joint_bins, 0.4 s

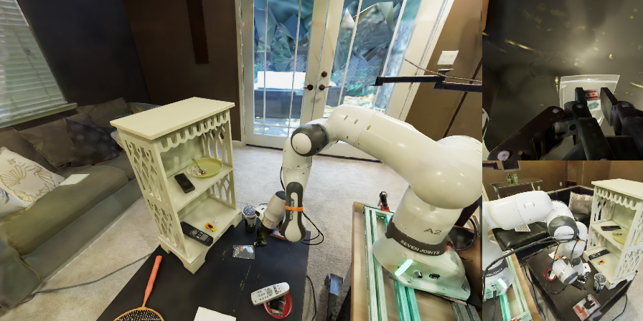R joints -22 77 3 -110 -29 205 -19, 503 -55 68, 31 16 -94, -45 89 0, 18. Camera 255 544 967, 40 -76 -52, -89 -44 -4

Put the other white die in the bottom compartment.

126 128 130 127 131 127 124 0
